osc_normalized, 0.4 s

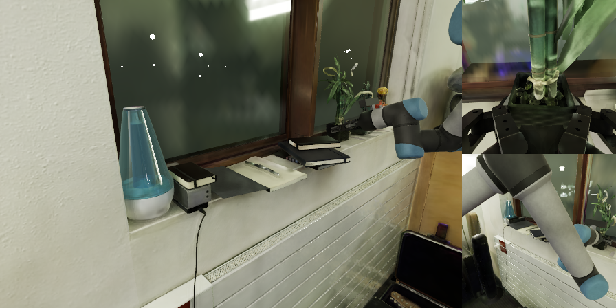R 792 -286 49, 93 -6 -37, -7 -100 0, 61. Camera 239 743 288, 74 -60 -30, -64 -77 -2

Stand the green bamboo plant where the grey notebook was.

[-0.041, 0.095, 0.108, 0.006, 0.006, 0.036, 0.51]
